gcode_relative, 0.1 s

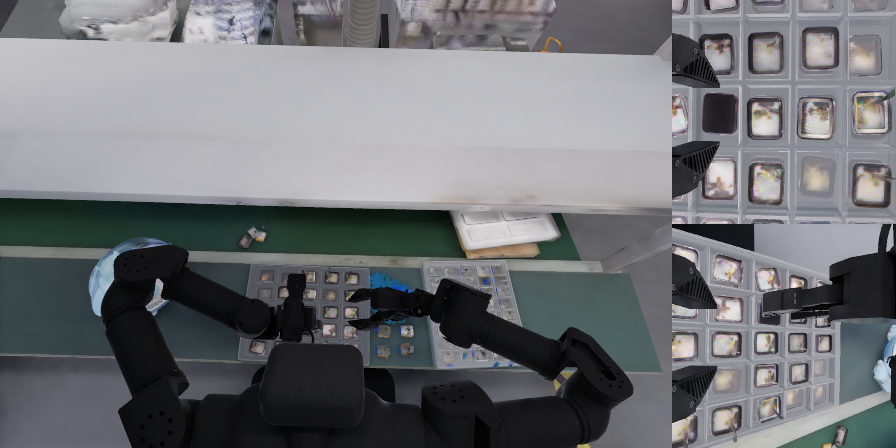R 269 -91 111, 0 66 -75, 100 0 0, 55. L 226 50 55, 0 0 -100, -1 -100 0, 52. Camera 68 -34 1157, 41 0 -91, 3 -100 1

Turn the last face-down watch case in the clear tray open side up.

T1 G91 G1 X14.0 Y-2.6 Z3.9 A2.7 B0.1 C0.2 S55.6
T2 G91 G1 X0.7 Y0.4 Z0.3 A0.1 B-0.2 C-0.1 S50.9
